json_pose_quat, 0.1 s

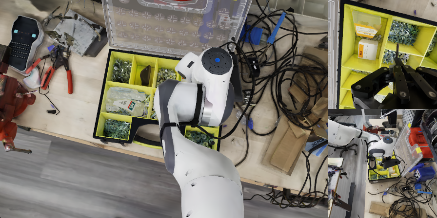R 647 44 166, 1 2 -100, -96 -29 -1, 2. Camera 359 89 1247, 20 5 -98, 23 -97 0
{"arm": {"position": [0.647, 0.044, 0.166], "rotation": [0.012, -0.804, 0.594, 0.005], "gripper": 0.002}}

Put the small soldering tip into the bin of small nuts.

{"arm": {"position": [0.693, 0.124, 0.165], "rotation": [0.002, -0.749, 0.662, 0.006], "gripper": 0.000}}
